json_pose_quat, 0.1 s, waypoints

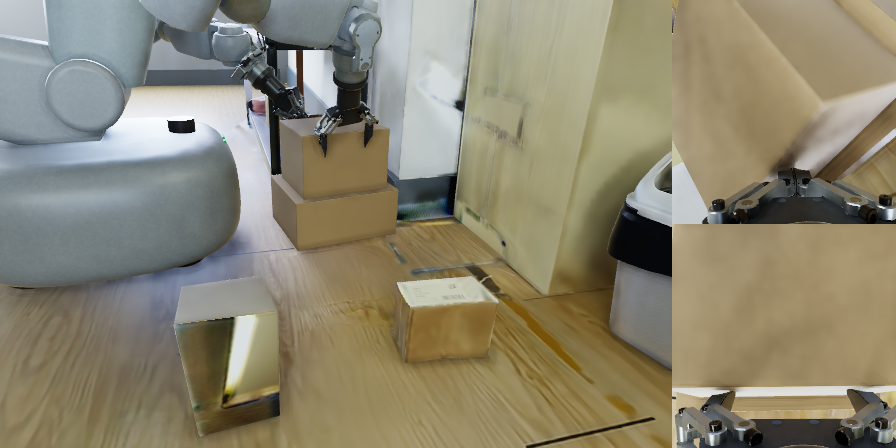R 455 -135 227, 7 38 -92, 98 12 13, 97. L 425 49 235, 64 -36 -68, -50 48 -72, 0. Camera 159 -1120 507, 25 88 -41, 96 -27 1
{"right": {"position": [0.455, -0.135, 0.227], "rotation": [0.100, -0.639, -0.743, -0.172], "gripper": 0.097}, "left": {"position": [0.425, 0.049, 0.235], "rotation": [0.230, -0.390, 0.829, -0.327], "gripper": 0.000}}

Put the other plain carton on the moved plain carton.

{"right": {"position": [0.452, -0.133, 0.226], "rotation": [0.106, -0.635, -0.745, -0.173]}, "left": {"position": [0.423, 0.048, 0.234], "rotation": [0.218, -0.386, 0.832, -0.334]}}
